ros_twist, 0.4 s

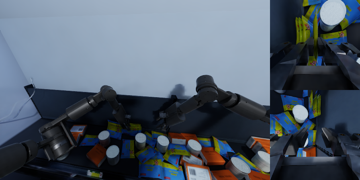R 539 -156 205, 42 32 -85, 91 -12 41, 38. L 590 39 109, 7 -35 -93, -98 13 -13, 8. Base. Camera 107 -1 653, 90 -1 -44, 0 -100 1

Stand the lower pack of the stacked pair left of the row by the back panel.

right_twist: {linear: {x: 0.000, y: 0.000, z: 0.000}, angular: {x: 0.00, y: 0.00, z: 0.00}}
right_gripper: {position: 0.040}
left_twist: {linear: {x: 0.001, y: -0.005, z: -0.022}, angular: {x: 0.01, y: 0.05, z: 0.00}}
left_gripper: {position: 0.002}
cmd_vel: {linear: {x: 0.000, y: 0.000}, angular: {z: 0.000}}
